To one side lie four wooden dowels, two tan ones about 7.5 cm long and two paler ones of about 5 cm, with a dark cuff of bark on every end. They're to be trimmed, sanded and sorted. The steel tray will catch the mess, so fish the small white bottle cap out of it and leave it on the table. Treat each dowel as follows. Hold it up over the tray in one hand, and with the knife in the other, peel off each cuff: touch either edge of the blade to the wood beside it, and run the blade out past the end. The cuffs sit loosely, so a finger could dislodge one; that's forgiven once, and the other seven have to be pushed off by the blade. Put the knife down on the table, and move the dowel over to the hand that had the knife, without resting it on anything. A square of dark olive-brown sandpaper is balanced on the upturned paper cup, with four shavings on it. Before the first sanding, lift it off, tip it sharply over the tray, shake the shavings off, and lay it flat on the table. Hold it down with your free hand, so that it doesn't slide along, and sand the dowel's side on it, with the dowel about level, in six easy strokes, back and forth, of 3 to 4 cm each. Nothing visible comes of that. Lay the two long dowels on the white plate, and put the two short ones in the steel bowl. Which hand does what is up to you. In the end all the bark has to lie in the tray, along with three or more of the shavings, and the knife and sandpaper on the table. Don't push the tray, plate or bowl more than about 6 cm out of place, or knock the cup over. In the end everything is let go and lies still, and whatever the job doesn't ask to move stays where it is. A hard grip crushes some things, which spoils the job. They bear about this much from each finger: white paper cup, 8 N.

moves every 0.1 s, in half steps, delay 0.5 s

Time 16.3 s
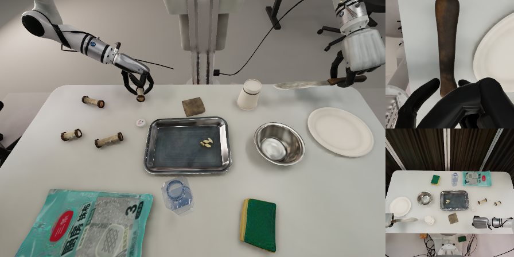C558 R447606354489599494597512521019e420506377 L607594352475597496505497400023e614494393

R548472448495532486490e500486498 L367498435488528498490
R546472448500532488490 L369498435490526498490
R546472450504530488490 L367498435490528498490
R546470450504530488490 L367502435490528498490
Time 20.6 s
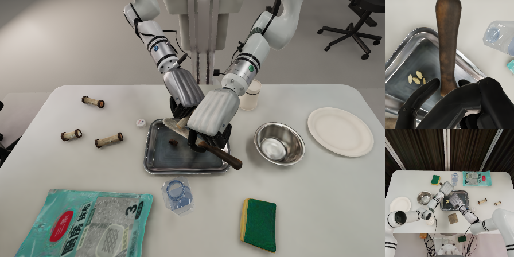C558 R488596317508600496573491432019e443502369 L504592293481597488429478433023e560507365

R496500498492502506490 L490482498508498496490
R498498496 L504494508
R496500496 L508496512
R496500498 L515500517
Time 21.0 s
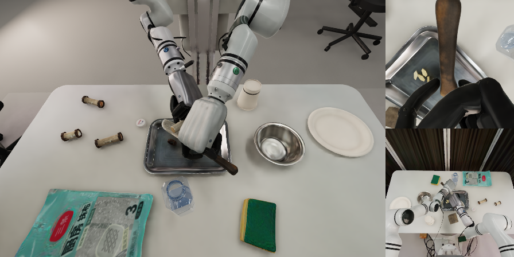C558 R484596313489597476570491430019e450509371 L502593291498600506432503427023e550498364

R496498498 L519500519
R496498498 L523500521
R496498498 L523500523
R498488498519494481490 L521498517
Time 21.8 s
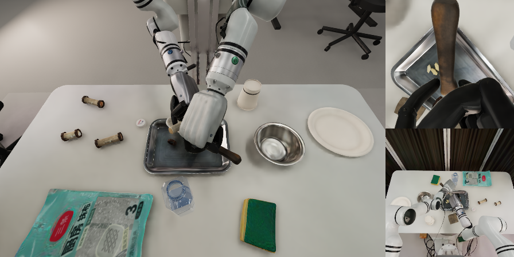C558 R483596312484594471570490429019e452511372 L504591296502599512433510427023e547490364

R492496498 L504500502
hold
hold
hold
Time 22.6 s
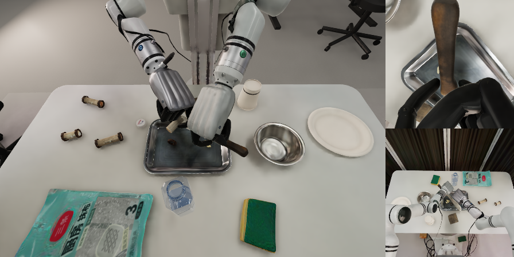C558 R482592312511599499574491433019e434495370 L508590299502599512433510427023e552487363

R498472508513506469490 L610460548500476508490
R496474508515506469490 L618458551500476508490
R498474508515506469490 L626468555500476508490
R498476508513506469490 L628474555500474508490
R502478508513506469490 L626486559500474508490
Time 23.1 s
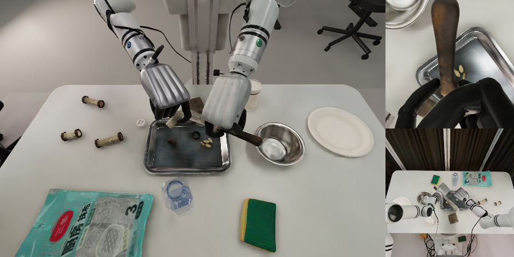C558 R482587313530595507568484429019e428494371 L518588305498599513438508422023e558483364

R502480508513506469490 L626492559500476508490
R504480510513504469490 L629498561502476510490
R506480510515506469490 L629498561500474508490
R508480510513506469490 L629500563500474508490e574494557
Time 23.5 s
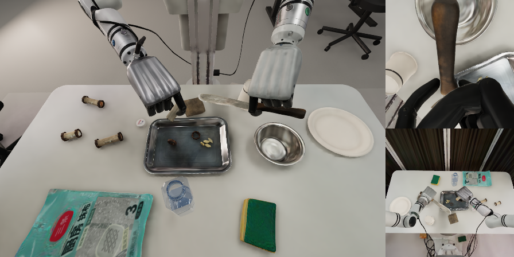C558 R483581315553584515559477423019e421493374 L541581317489599512451506413023e575475367

R510482512513506467490 L627500565502476508490
R515486513515506467490 L629500563502476506490
R517486513515506469490 L629500563502476508490
R519486513513506469490 L625526561502474508490
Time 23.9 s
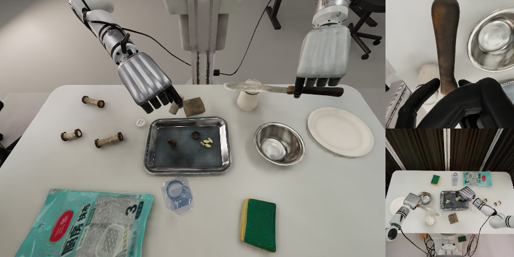C558 R484577317572566521550473418019e416495377 L565579329480597511466503406023e594474375

R519488515515506467490 L619552561502474506490
R523490517515506467490 L584586551502474508490
R523490515513506467490 L558610540504476508490
R525490515515506465490 L529612527504480510490
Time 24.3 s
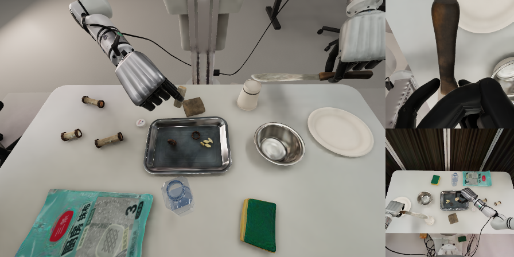C558 R487573320586545523539472412019e413499380 L590579341471595507483502401023e607473387

R525492517515508467490 L521602521502482510490
R527492517515506467490 L509586516502486508490
R527490517517506465490 L503574514502488506490
R525492515513506469490 L496552506502492506490
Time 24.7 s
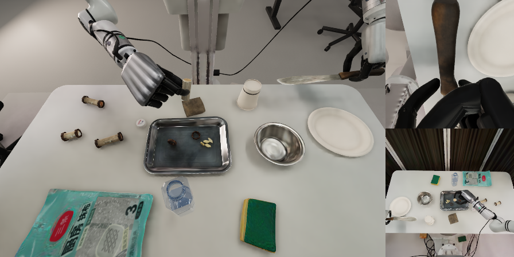C558 R491570322595521523528474408019e412505381 L612591351466594502502502400023e615482395

R523492515513506471490 L496538506502494504490
R512494510507504484490 L496520504502496502526
R504498504 L496512506502498502526
L498506504500500500519
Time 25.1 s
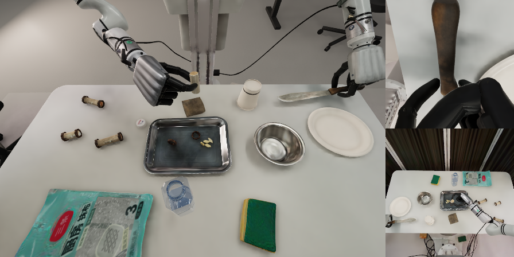C558 R496568326598494519517479404019e414513384 L616609354461592498513504401023e616500397

L498504504500500500506
L498504504
L498502502
L498504502
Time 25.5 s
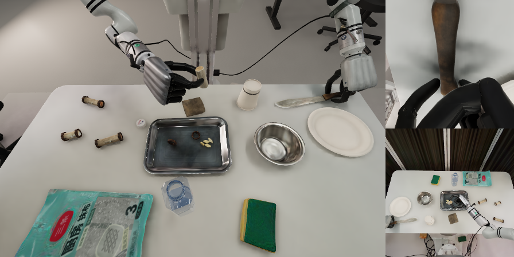C558 R500567328596478515511484402019e415519386 L616615354459591497516505401029e615506398

L498502502
hold
hold
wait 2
L494478500500500502505
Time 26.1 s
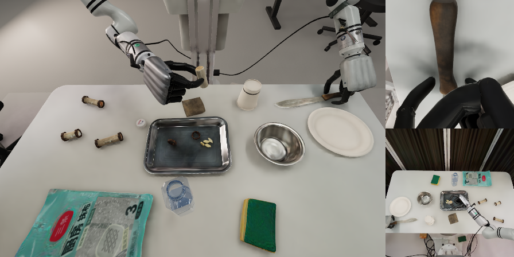C558 R500567328596478515511483402019e415519386 L616615354459591497516504401037e615506398

L488454498500502504505
L449446478497506518500
L413450466493510532500
L382454461494516540500
L376454461494516542500
L372452459494516544505
L372452463494516544505
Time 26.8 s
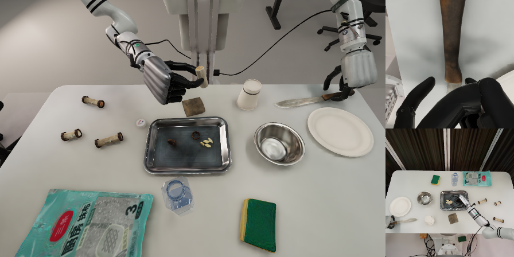C558 R500567328596478515511483402019e415519386 L613610354455589498516506401037e616502398

L372454461494516544505
L368456461494516544505
L366456463492518544505
L364456465492516544500
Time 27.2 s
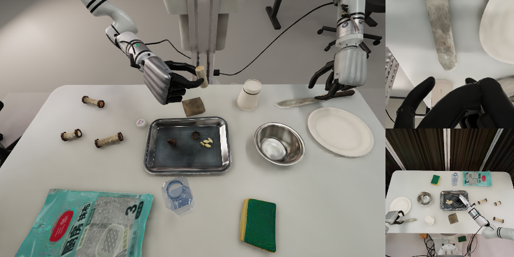C558 R500567328596478515511483402019e415519386 L589601347430572499506505400037e615497395

L364456463492516544500
L362454464494516546500
L371456467494516544505
L375460471492516542505e447564480
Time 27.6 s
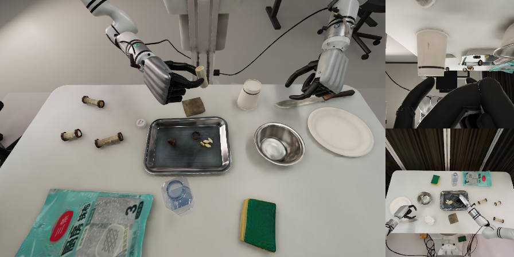C558 R500567328596478515511483402019e415519386 L563591339411545505495501400039e612499391

L391466476493512534500e447560484
L405472482495510530500
L425476485497510524500
L437480489497508520500
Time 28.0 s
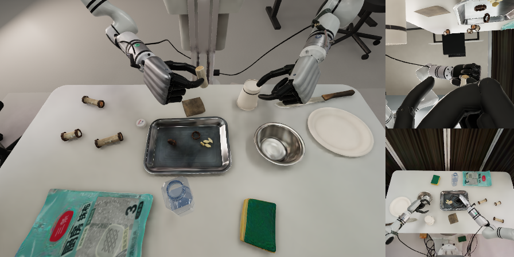C558 R500567328596478515511483402019e415519386 L537582331402514512487493401039e605509385

L464488495496504510500
L484496501
L496498500
L496498500
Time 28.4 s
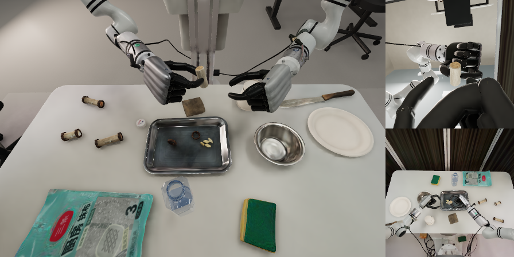C558 R500567328596478515511483402019e415519386 L518575326402491520482486403039e595519382

L496496500
L496496500
hold
hold
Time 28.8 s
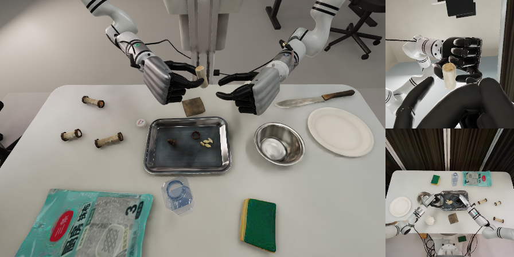C558 R500567328596478515511483402019e415519386 L512574325404485522481484403040e590523381

hold
L486498503498502502500
L472494507494502502500
L460492512
L460492512
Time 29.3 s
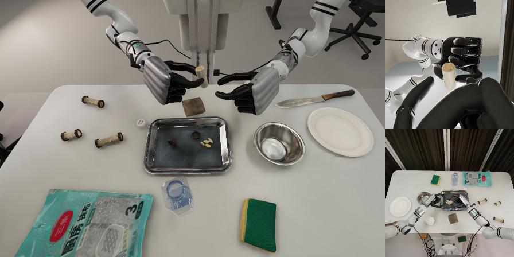C558 R500567328596478515511483402019e415519386 L512573325404485522480483403040e590523381

L468496509
L476498507
L488500504500502500460
L496502502500502500460
L500502500500500500483
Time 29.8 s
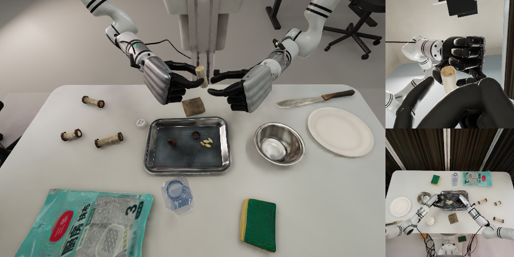C558 R500567328596478515511483402019e415519386 L506572326404485524480480404040e588524380

L500502500500500500485
L500502502500500500485
L500502502500500500485
R500500500500500500526
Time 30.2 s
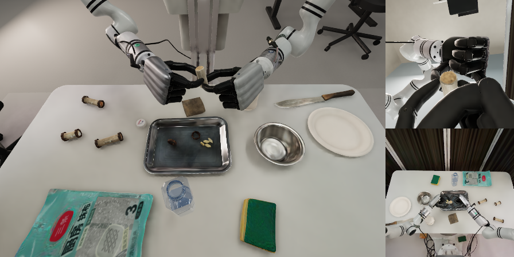C558 R500567328596478515511483402020e415519386 L502571327404485524479480404020e587524380

R500500500500500500527
R500500500500500500518
R500500500500500500506
hold
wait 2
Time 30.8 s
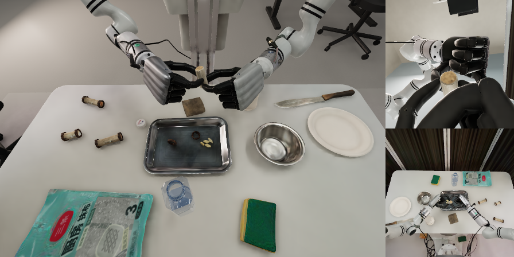C558 R500567328596478514511483402026e415519386 L502571327404485524479480404020e587525380

R478506497500500500509 L512508500498502496490
R454512494500500500509 L526514499496506492490
R444524498491496522511 L526526505487512483490
R452528508486488541509 L518536511479516475490
R465526513484484549509 L509542520477514471490
R477526515482484551507 L503542524477510471490
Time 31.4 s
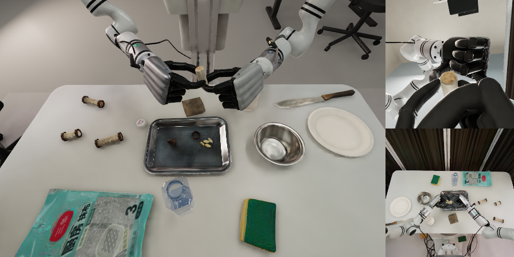C558 R499567328596477515511484402036e415518386 L502572327404485525479480404020e587525380

R481526517484484547509 L501540526479510471490
R479528517484482547508 L505540524481512471490
R479530517484482549509 L503540522483514471490
R479528517484480549508 L499540522481516469490
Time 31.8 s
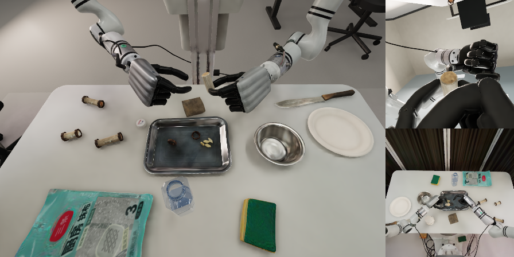C558 R490572329598497521520480404044e411513386 L507578329406502533468474409020e587524380

R477530519486480547509 L495536522483518471490
R477530519484480547508 L495534520483518471490
R479534523484478545510 L491534520483520471490
R479534523486476543509 L489532522485522473490
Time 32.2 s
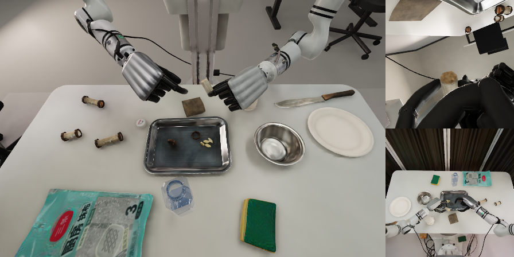C558 R486578333589534531539479411051e410502383 L508587334412528538454468417020e587523379

R479538527484474543511 L487530521485524473490
R481538527482474543509e514492489 L487530519485526473490
R483542535482472539511e514504491 L485528519485528475490
R486546539481470535509 L483528519485528475490
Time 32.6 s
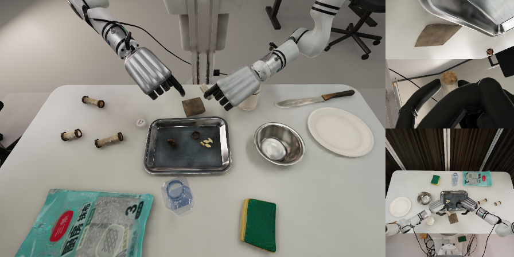C558 R481585338566566537559485421058e412494380 L507595339426552543437469428020e586520377

R486552543475470533513 L483528519485528475490
R488554545473470529511 L483526521485528477490
R492556548475472523512 L485530517485528481490
R494558544475476517509 L483534515489526482490
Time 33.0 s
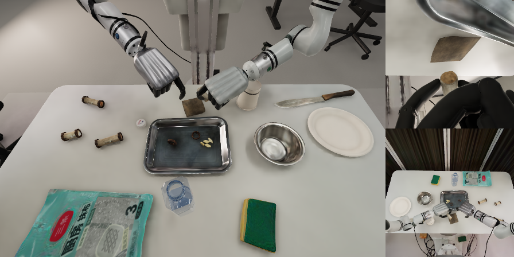C558 R476594344533588535577497436067e415491377 L504602343446569547421476444020e582516373

R505548526484486505506 L486530509494518488490
R515538513496496494500 L488524506498510496490
R510516500 L494514502
R502506504 L496504502
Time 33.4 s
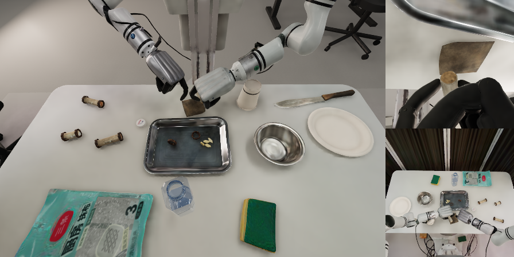C558 R473604352503598521589507455078e418498376 L501608347468582547408485464020e575513369

hold
hold
hold
hold
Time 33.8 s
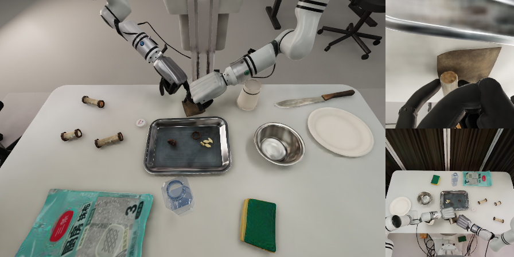C558 R475613357499599512592505462083e420509378 L499613348479586546404490474020e570515369

R498504498 L498502500
R500506500 L498506500
R500506500 L498506502
R500506500 L500506502
R498504500 L502504500
hold
